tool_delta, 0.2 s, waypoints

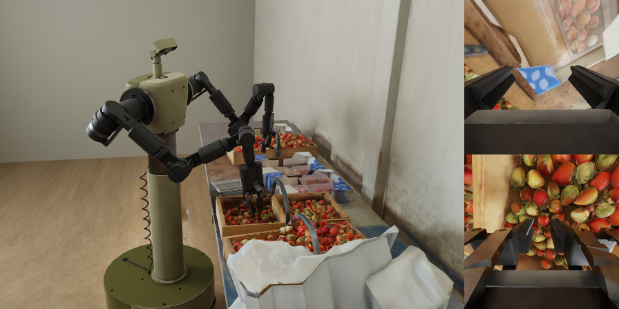R 101 800 1528, 14 99 2, -86 13 -50, 27. L 183 739 2092, -4 100 1, -34 0 -94, 78. Camera 857, 0 34 94, 100 0 0

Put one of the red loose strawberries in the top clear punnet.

R499501503499500499502 L498499501500500500500
